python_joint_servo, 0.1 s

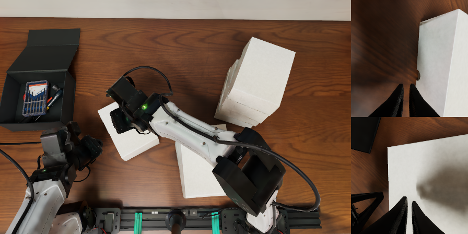R joints 51 118 87 -30 -13 28, 291 161 92, 12 49 -86, 50 -78 -38, 3. L joints 11 60 14 -14 21 -34, 228 237 39, 53 -25 -81, 46 -71 53, 6. Camera 66 13 790, 33 -3 -94, 1 -100 3
right.servo_j([0.885, 2.056, 1.516, -0.522, -0.220, 0.482])
right.gripper.move(0.003)
left.servo_j([0.188, 1.042, 0.247, -0.247, 0.372, -0.597])
left.gripper.move(0.006)

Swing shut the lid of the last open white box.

right.servo_j([0.883, 2.084, 1.496, -0.518, -0.228, 0.476])
left.servo_j([0.182, 1.030, 0.244, -0.248, 0.362, -0.600])
left.gripper.move(0.004)
